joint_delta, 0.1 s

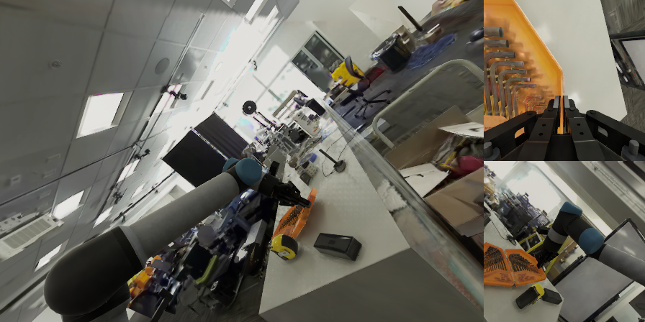R joints -174 -60 78 -106 -116 3, 674 96 88, 2 -45 -90, 5 -89 45, 3. Camera 295 -435 386, 54 84 -7, 52 -40 -75

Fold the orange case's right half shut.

R534536472567222579497
